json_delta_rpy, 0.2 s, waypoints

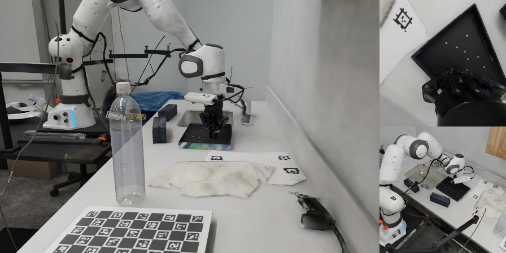R 605 -125 20, 0 0 -100, -78 63 0, 15. Camera 635 -1264 387, -10 95 -28, 99 11 -1

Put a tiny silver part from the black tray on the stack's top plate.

{"arm": {"position": {"x": -15.5, "y": -1.9, "z": 31.7}, "rotation": {"roll": 0.0, "pitch": 0.2, "yaw": 0.5}, "grip": 0.00}}
